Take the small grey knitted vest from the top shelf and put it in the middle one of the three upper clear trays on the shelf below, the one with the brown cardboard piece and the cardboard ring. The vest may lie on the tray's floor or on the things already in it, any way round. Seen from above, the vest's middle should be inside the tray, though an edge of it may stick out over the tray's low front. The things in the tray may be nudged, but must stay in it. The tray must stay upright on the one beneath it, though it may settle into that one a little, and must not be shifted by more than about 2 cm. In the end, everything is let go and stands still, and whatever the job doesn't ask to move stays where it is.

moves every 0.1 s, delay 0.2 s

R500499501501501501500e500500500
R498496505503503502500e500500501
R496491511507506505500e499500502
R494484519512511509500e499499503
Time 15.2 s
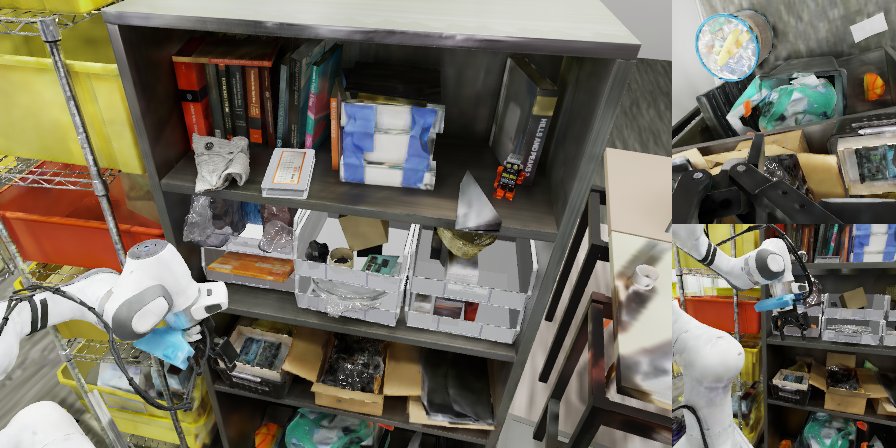C537 R438723411522597499417520552088e349638320

R493475526517515512500e498499505
R494466532521518515500e497499506
R494458537524520517500e497498507
R495449541527522520500e497498508
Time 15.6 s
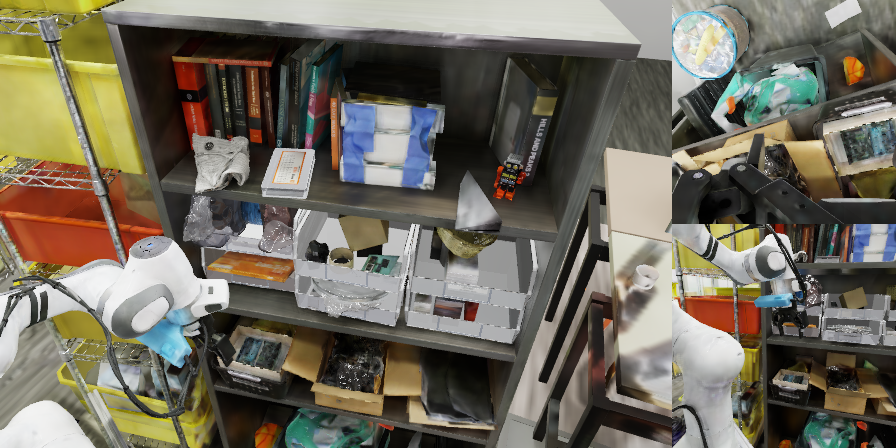C537 R436719417515598509421507561088e349638320

R496440544529522522500e498497509
R497430546530522523500e498497510
R500422546531521524500e499496511
R502414544532520525500e499496511
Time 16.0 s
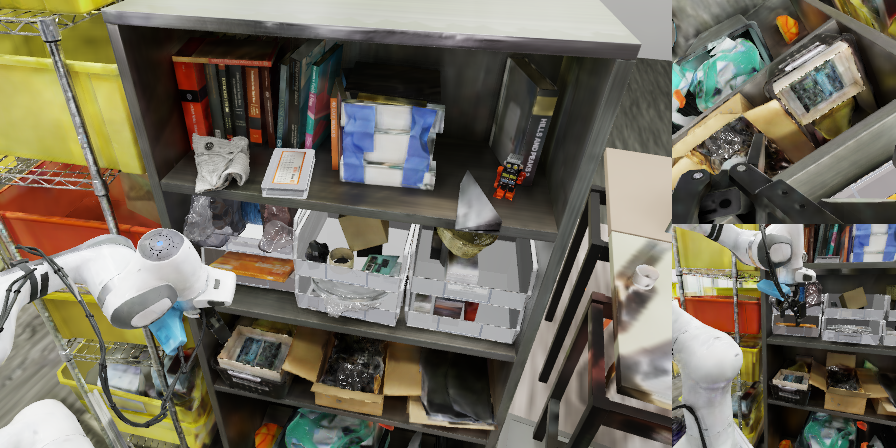C537 R434705429502594535437474573088e347638322

R504408540533518525500e500496511
R507404535532516525500e500496511
R509403529531514523500e500496511
R510405523529511522500e500495512
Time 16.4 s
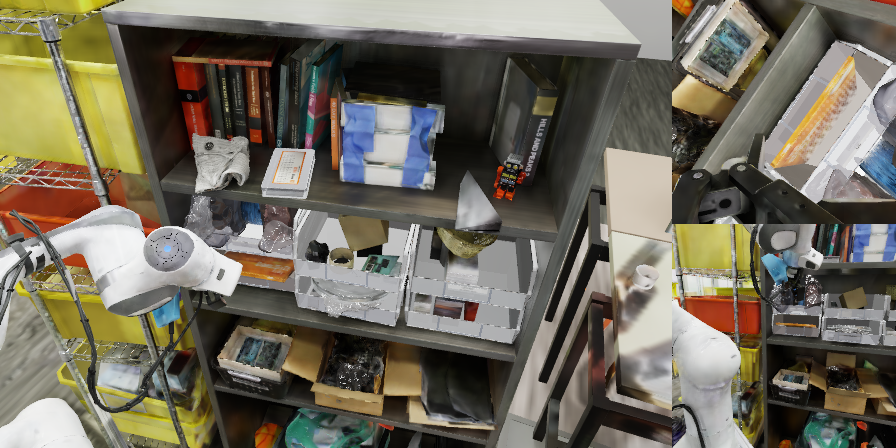C537 R434677444492572569465433565088e346638324

R510410517527509520500e501496511
R510418512524507517500e501496510
R509429508521505515500e501496509
R507443504516503512500e501496508
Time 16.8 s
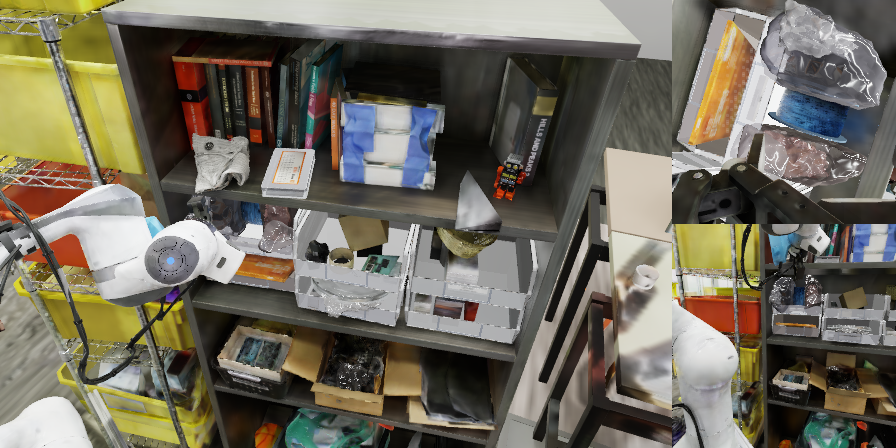C537 R437650450490546588485412545088e346637326

R505460502511502509500e502497507
R504476501506501506500e502497506
R502487501503500504500
R502492501502499503500
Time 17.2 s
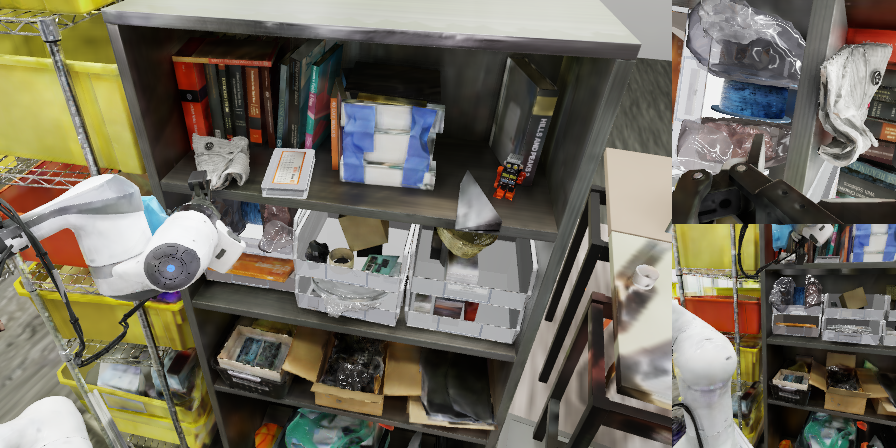C537 R438637451490533594494406533088e346637327

R502493500502499503500
R502494500502499503500
R501493500501499503500
R501495500
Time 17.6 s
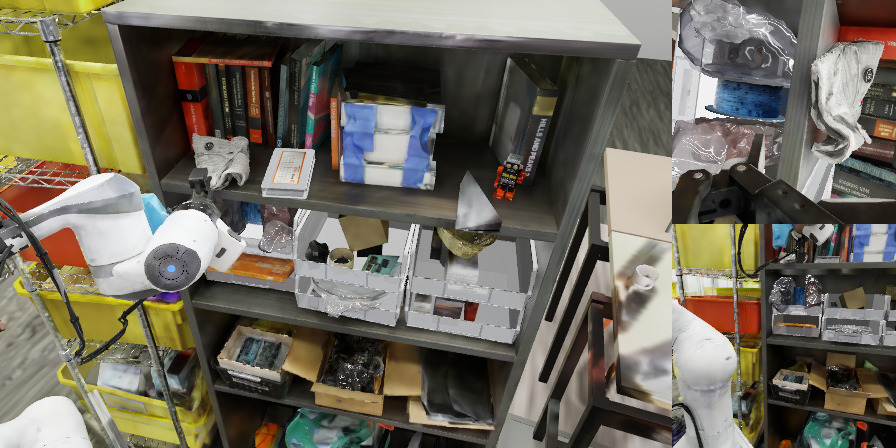C537 R439637451489532594495405532088e346637327

R501496500
R501498500
hold
hold
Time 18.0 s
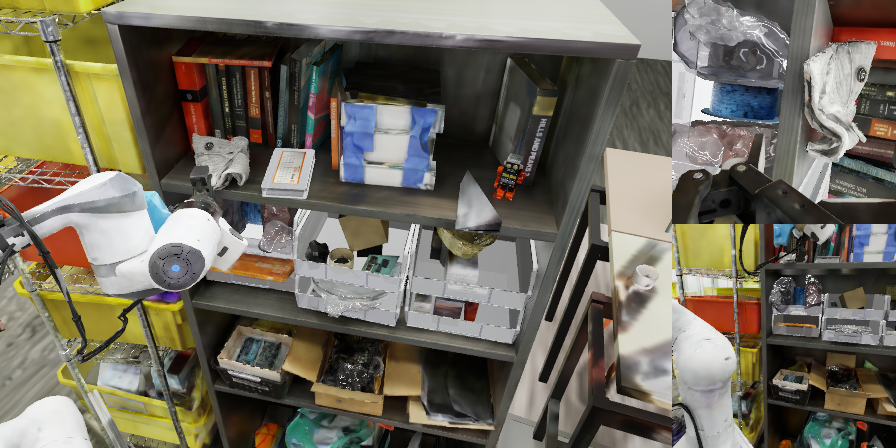C537 R439635451488531594496405531088e346636328

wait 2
R497505507505501500500
R494509514509501501500
R492517523513502500500
R491525529515503499500
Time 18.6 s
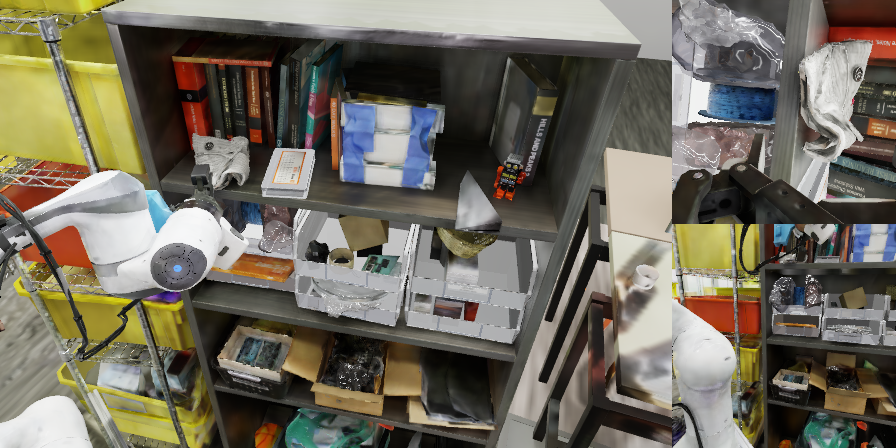C537 R438634452487527595499404527088e347636328

R493524522511503498500
R494523521508503498500
R495517519506503497500
R496513517505502497500
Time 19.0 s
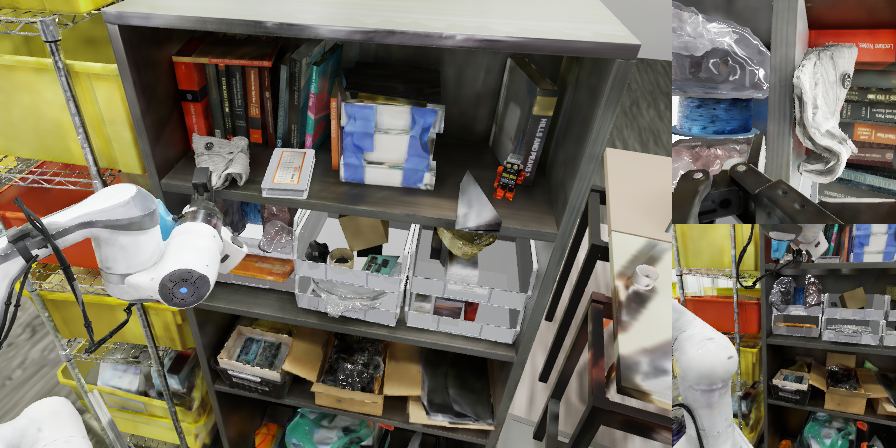C537 R436638460488514598502401515088e348636327

R497513517502502496500
R498512515501502496500
R499510514500502496500
R499508513500502497500
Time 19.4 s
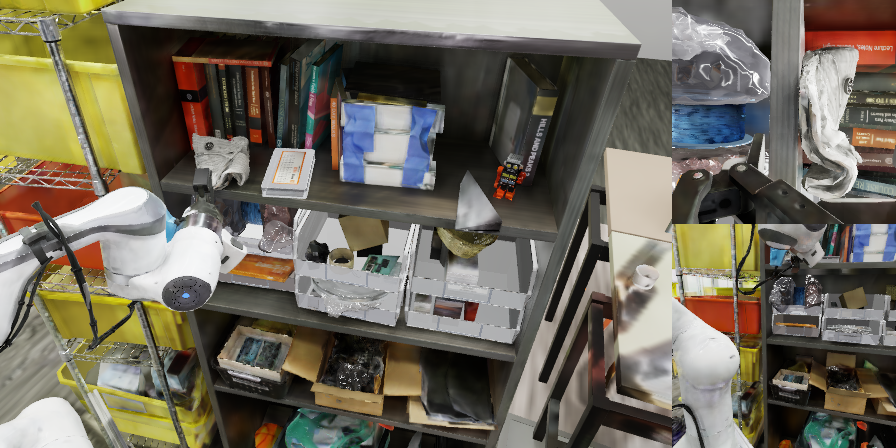C537 R435639464488510599502401510088e349635328

R499507513500502497500
R500505513500502496500
R500505514500502496500
R501505513499502496500
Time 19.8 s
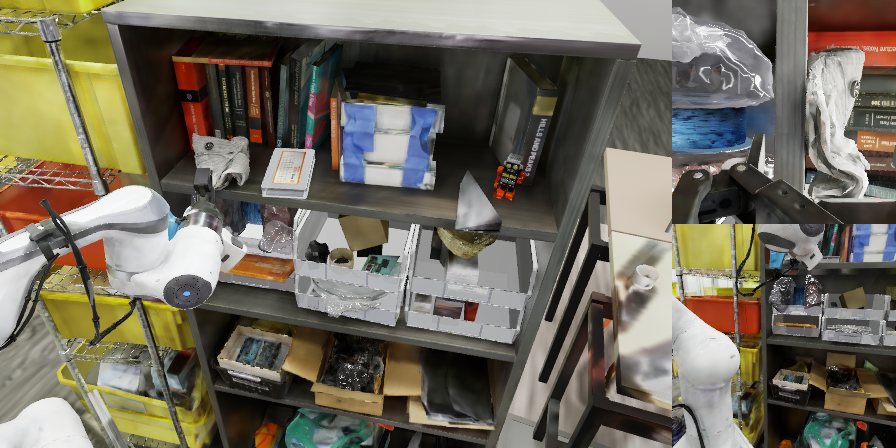C537 R435641468488509599502401510088e350634329

R501505510499502496500
R501504508499502496500
R501504505500502496500
R501504504500502496500
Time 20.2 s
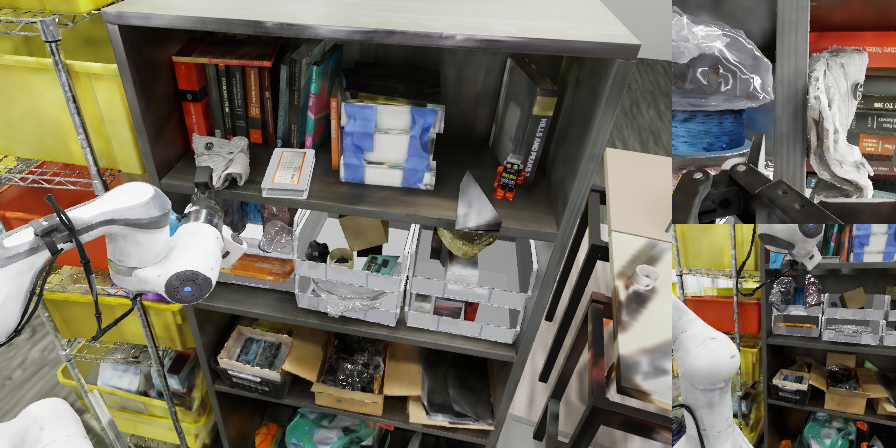C537 R434641470488510599502401510088e351633330

R501504504500502496500
R501505503499502497500
R500504503499501497500
R500503502
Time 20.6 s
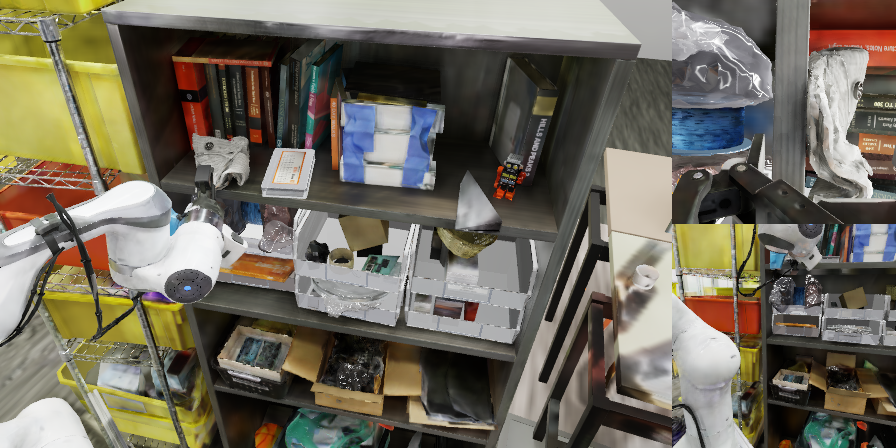C537 R435641471489510599501401510088e352633330

R500502501
hold
hold
hold
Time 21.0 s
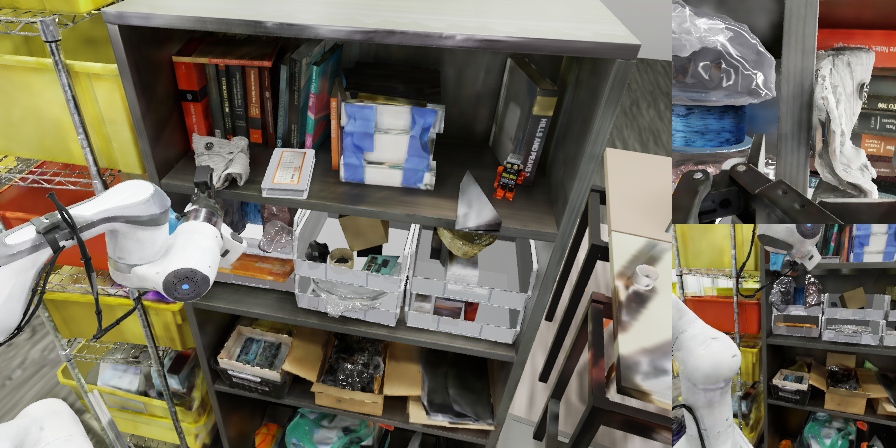C537 R435642471490511599499401511088e352633330

hold
R500500499500500500460
R500500499500500500460
R500500499500500500460
R500500499500500500460
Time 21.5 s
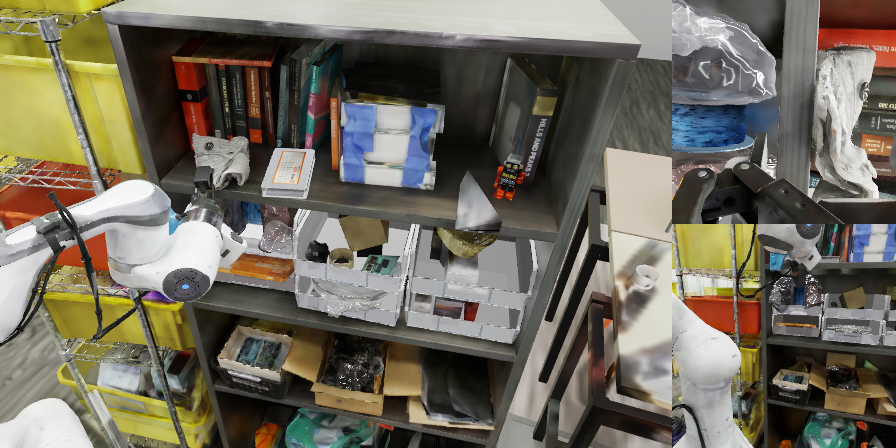C537 R435642471490511599499401511075e352633330

R500500499500500500460
R500500499500500500460
R500502499500500501460
R500505499500500501465
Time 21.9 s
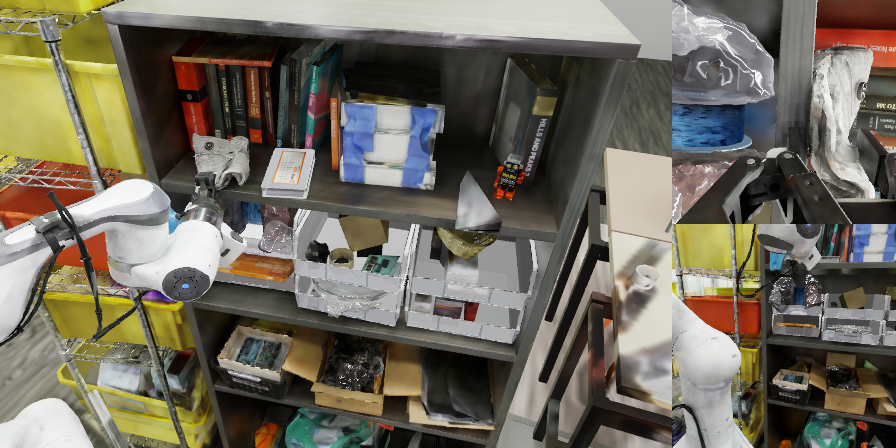C537 R435641471490510599498401510035e352633330

R500506500499500501474
R500508500499500501478
R500508500499500501478
R500508500499500501478
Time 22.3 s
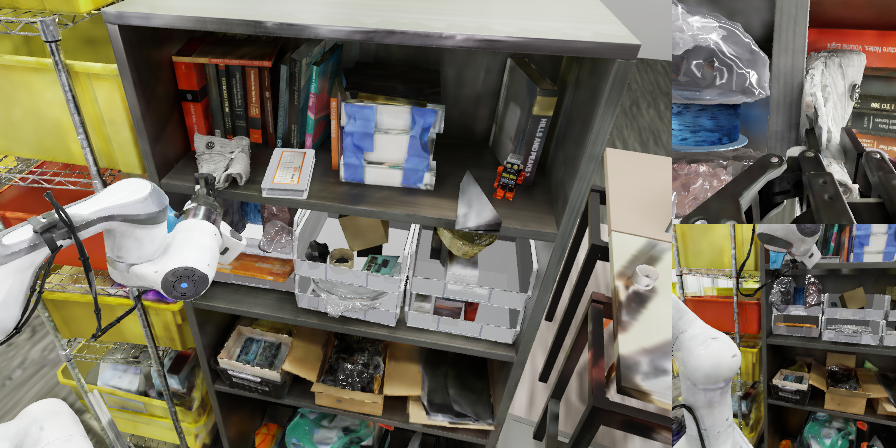C537 R435640471490510599498400510022e352633330

R500508500
R500507500
R500505500
R500504500
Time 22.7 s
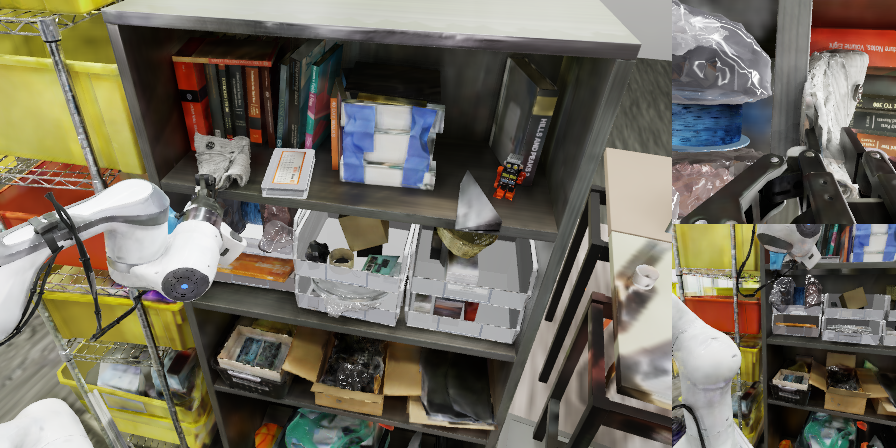C537 R435641471490510599499400510022e352633330

R500502500
hold
hold
hold
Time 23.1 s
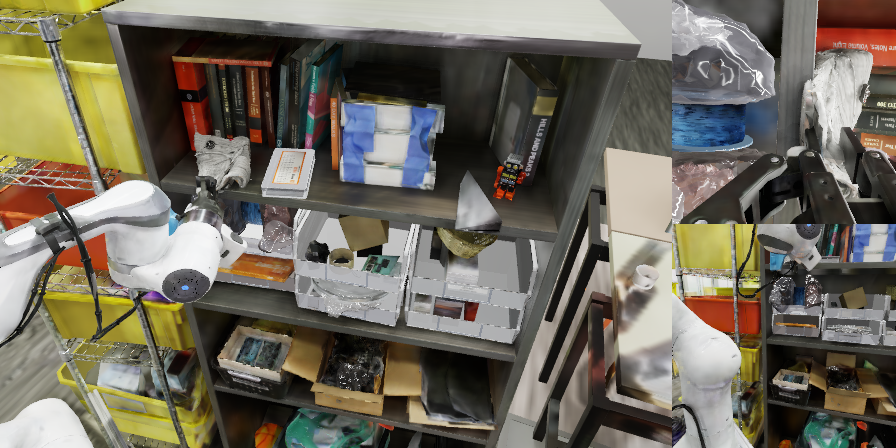C537 R435642471490510599499401510021e352633329

R499492498
R498483496501500500490
R497470491
R496457486503500501490
R494445470504502501490
R492436456505504501490
R490439446505505501490
R486444442505505501490
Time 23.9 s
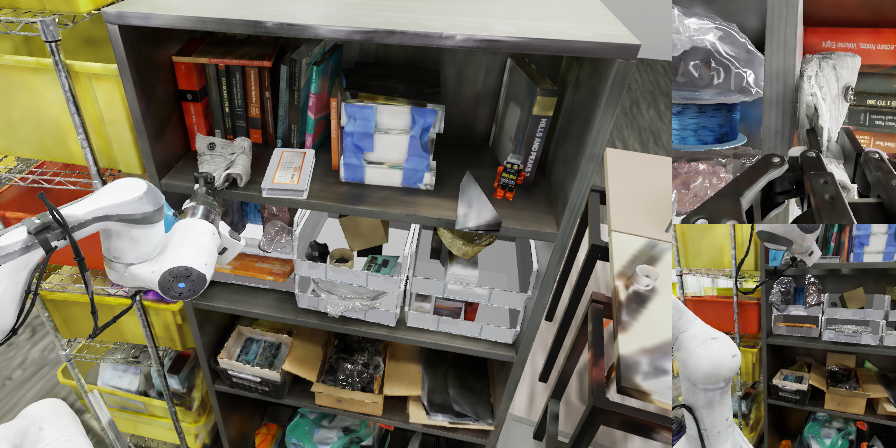C537 R435636467492509599500400509020e349635327

R484453441505505501490
R484467455503503501490
R486472454503503502490
R487473453503503503490
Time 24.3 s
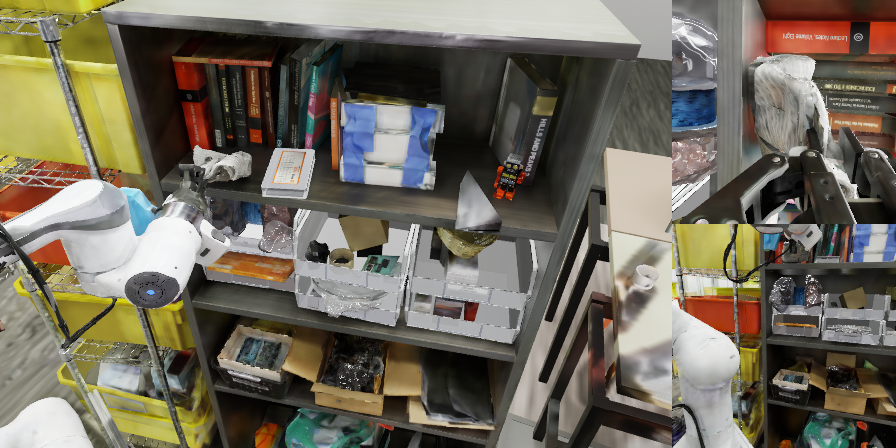C537 R434624454498506600501400506020e342641321

R489470447503504504490
R489473457503503503490
R499480459504503507490
R510489461505503512490
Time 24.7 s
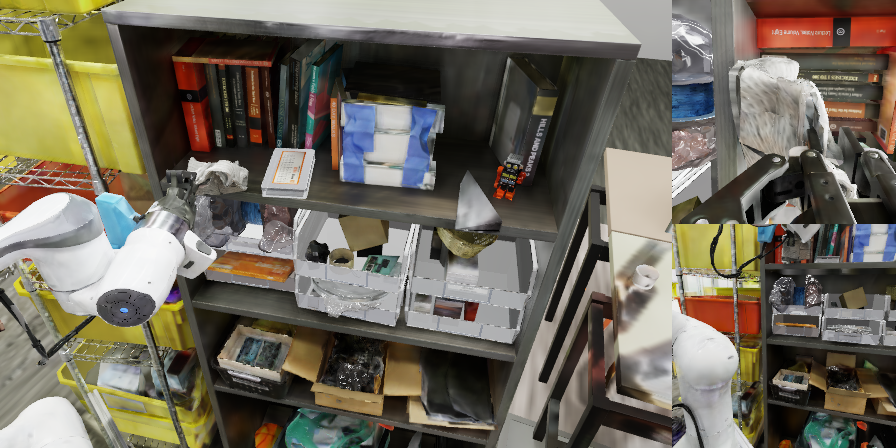C537 R433620443502504600504400504020e336647317

R516493464504503513490
R524499470504503515490
R528502476504502517490
R528502482504502516490
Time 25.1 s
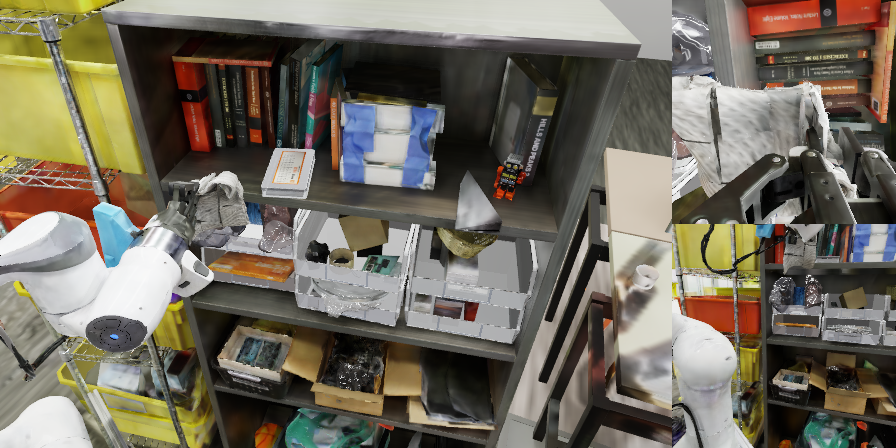C537 R438622436505502600514401501020e334650316

R532503484504502517490
R536503486505502518490
R534500487506502518490
R536499487506502518490
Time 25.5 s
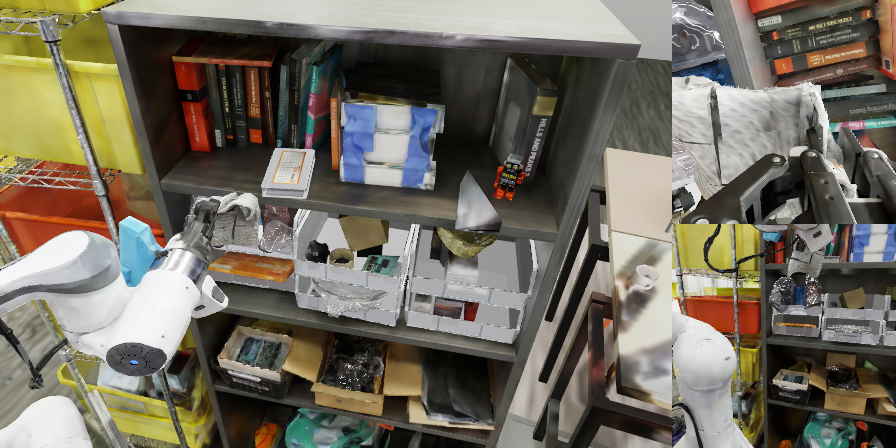C537 R449630432509502600532405499020e337647317

R537499486507502519490
R535497487507502518490
R538496487508502518490
R540496488508502518490
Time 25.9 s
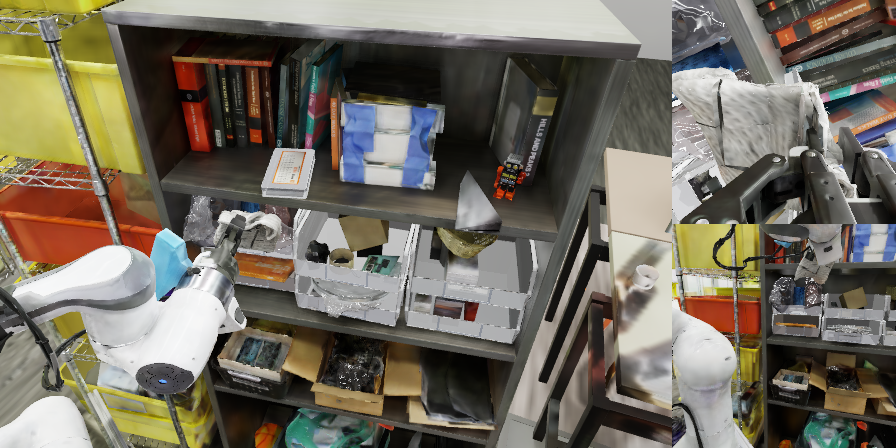C537 R460637429513501599548413495020e342642319

R540494489508502517490
R543493490508502517490
R545492492508502517490
R546492493508502517490
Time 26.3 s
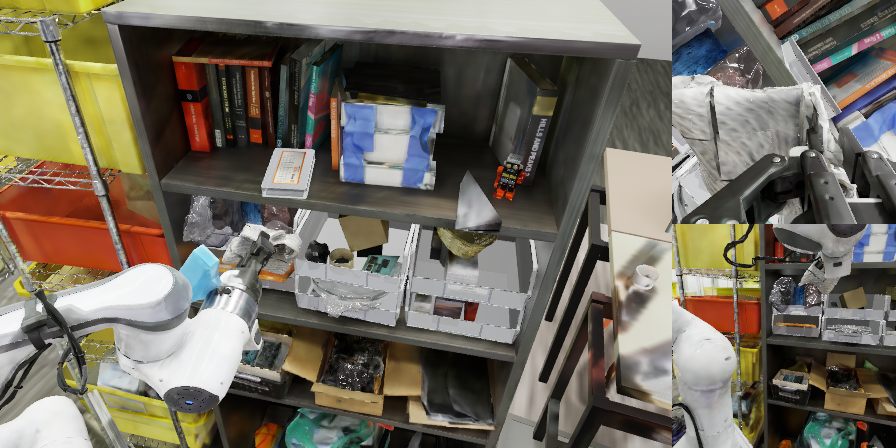C537 R470644427516500599562422490020e349637322

R548493495508501517490
R549493496508501518490
R551494497508501517490
R552494498508502517490
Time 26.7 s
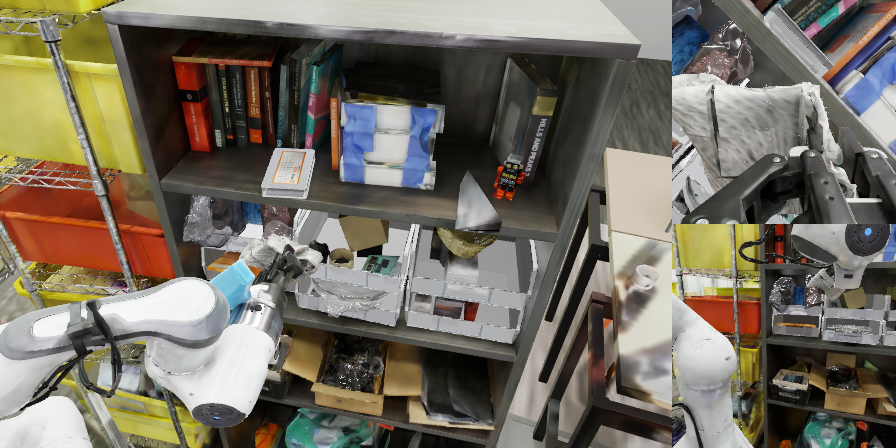C537 R482651425519499598574435485020e357632326

R553495498509502517490
R553495498509502517490
R552494498508502517490
R549493498508502515490
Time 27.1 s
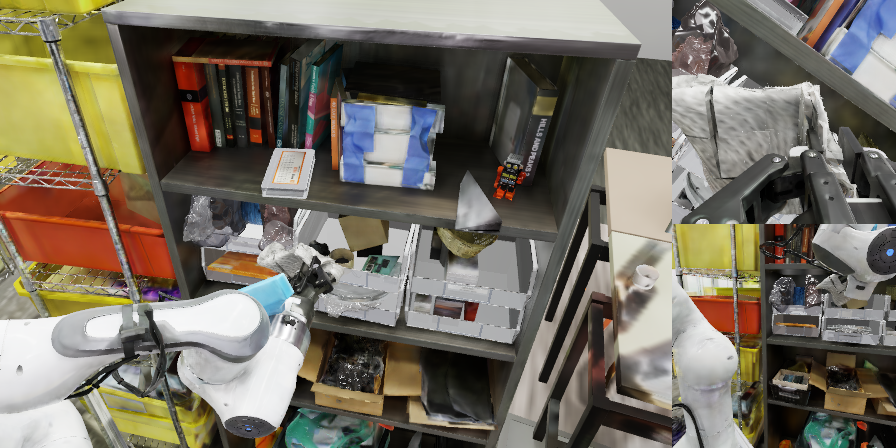C537 R494657425522498598584449480020e368628332

R544489498507501513490
R538486498507501511490
R529481498506501507490
R525479498506501506490
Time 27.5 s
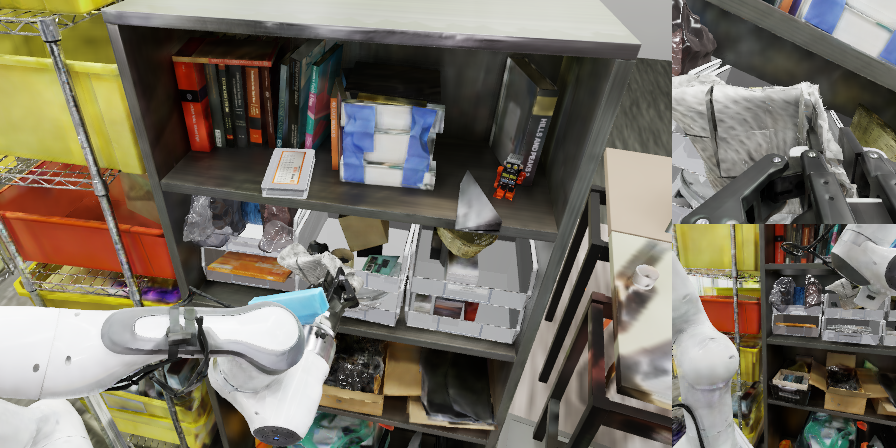C537 R505663424525498597590462477020e378625338

R521478498506500505490
R520477497506500505490
R519477497506500504490
R518477497505500504490
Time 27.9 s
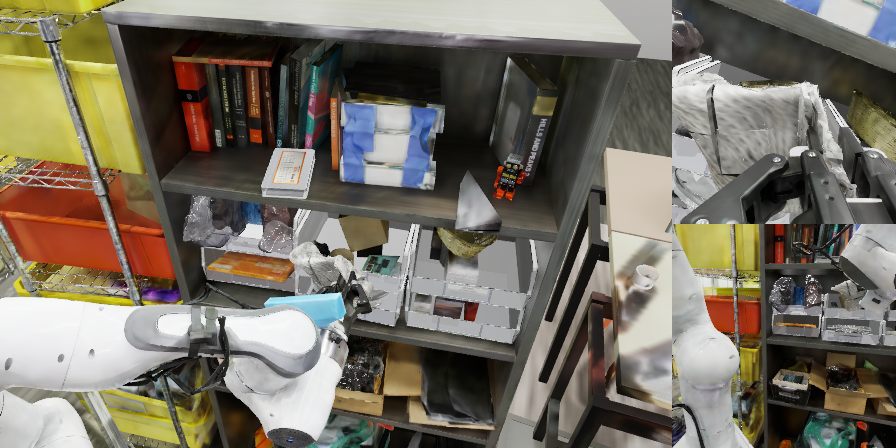C537 R510665424526499597591468475019e382625341

R517477498505500503490
R517477498505500503490
R516476498506500503490
R514475497505500502490
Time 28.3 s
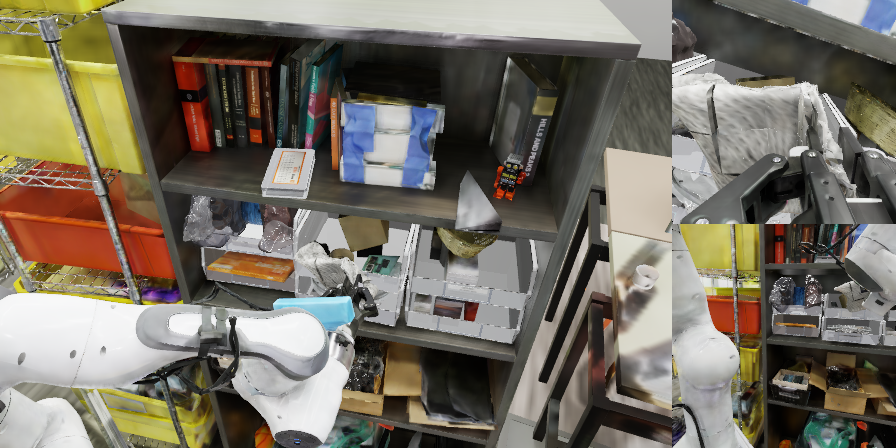C537 R512667424526499596592471474019e385625343

R511474497505500501490
R509473497505500500490
R508472498505500500490
R507471498505499500490
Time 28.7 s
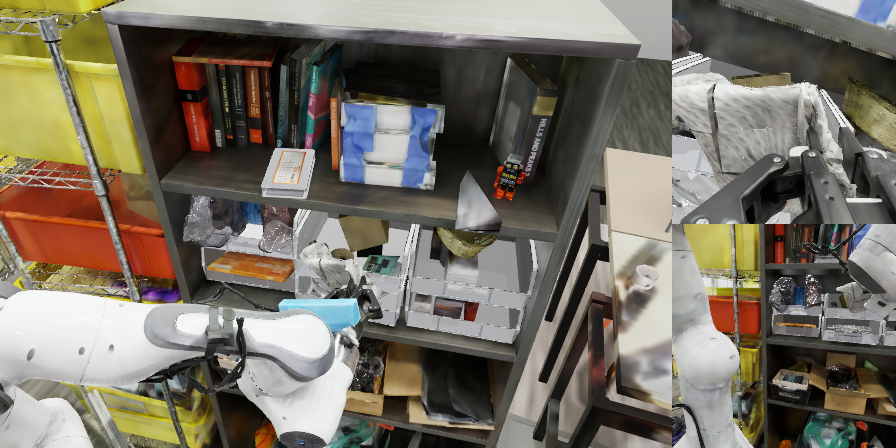C537 R514668424527499596593473474019e386625344

R507472498505499500490
R506476497504500500490
R505485498
R502493500
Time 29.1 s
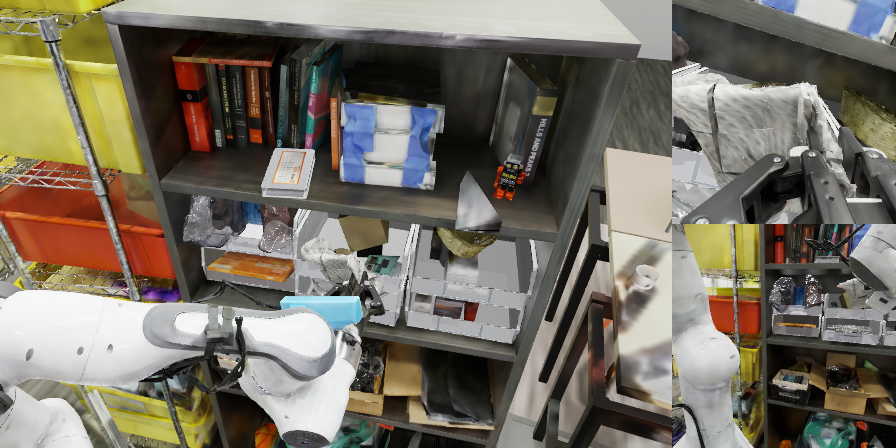C537 R516662424527496596593474473019e387625344

hold
R499501501
R499502500
R499502499
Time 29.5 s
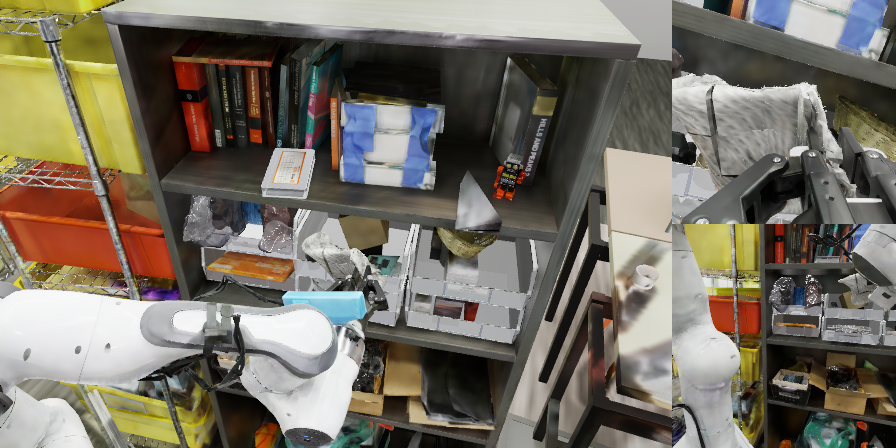C537 R516660424527495596593474473019e387625344

R499502499
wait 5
R503501512
R507501526
R511501539
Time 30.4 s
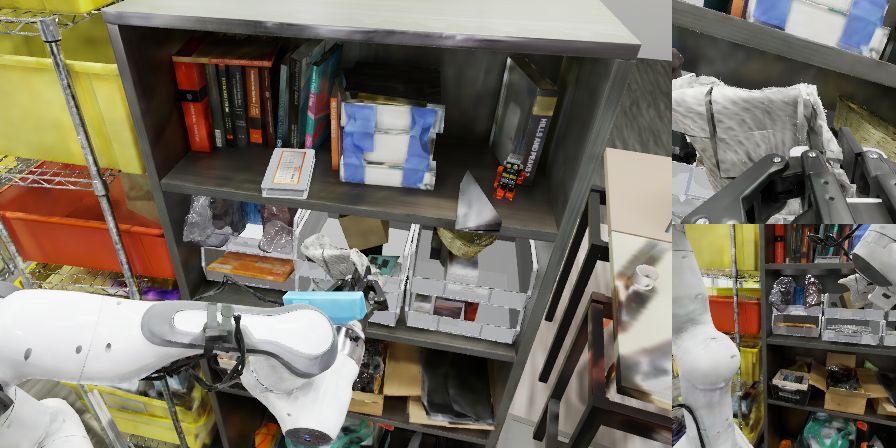C537 R516660424527495596593475473019e387625344

R515502549
R518502547497501499490
R521502548496502498490
R522501548496502498490
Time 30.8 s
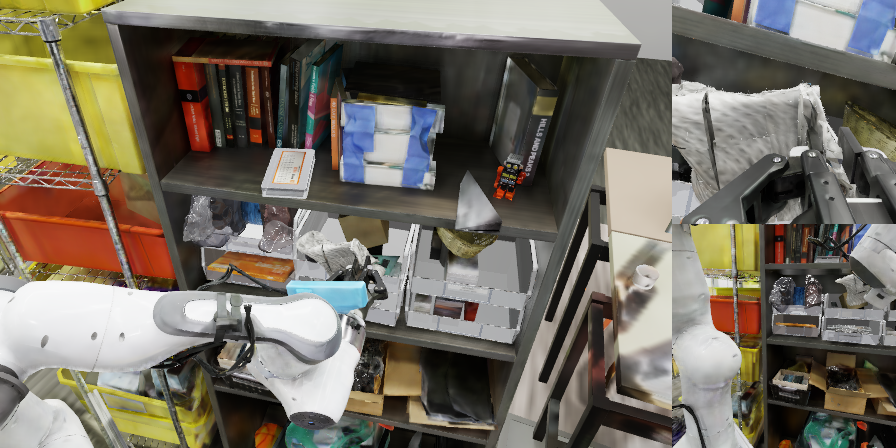C537 R517660435526493596594477474019e390625348

R521500544497502497490
R522500545497502497490
R522501547497503497490
R522501544497503497490
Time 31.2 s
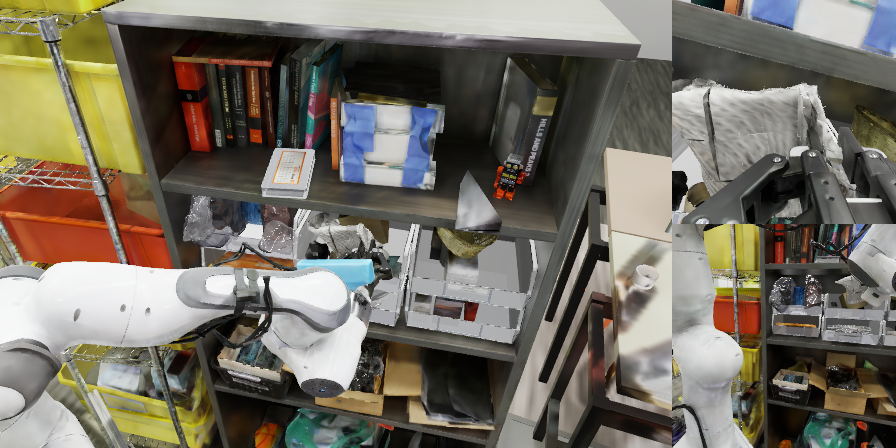C537 R521661447526494596594477474019e395626355

R521503546496502498490
R522505548496502498490
R520505541496502499490
R518514533495502502490
